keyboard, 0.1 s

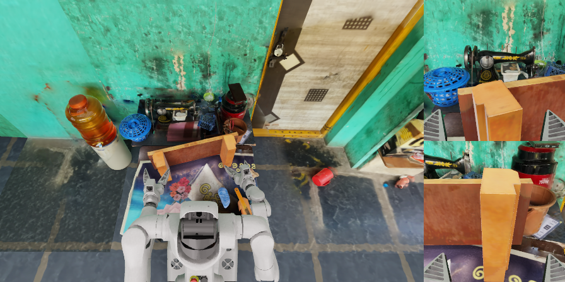R 177 1284 593, -22 54 81, 96 0 26, 117. L -281 1226 526, -4 35 94, 100 1 3, 118. Camera 1507, 2 86 51, 100 -3 0

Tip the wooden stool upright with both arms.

R> a3 r7 w15 k1 L> f1 w7 q1
